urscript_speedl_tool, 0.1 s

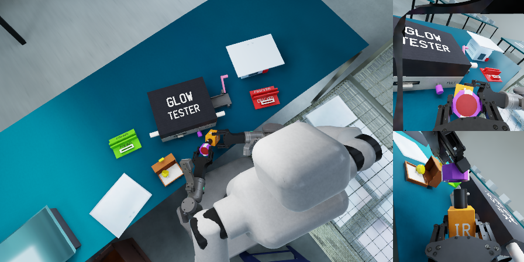R 92 1178 297, -100 2 -4, -4 -67 74, 46. L 43 1118 237, 20 23 95, 87 -49 -6, 48. Camera 1263, 1 96 27, 100 -1 0

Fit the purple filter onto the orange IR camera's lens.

speedl(in_tool([0.000, 0.000, 0.000, 0.00, 0.00, 0.00]), a=5) # right
rq_move(149) # right
speedl(in_tool([0.002, -0.001, 0.010, 0.00, 0.00, 0.00]), a=5) # left
rq_move(166) # left
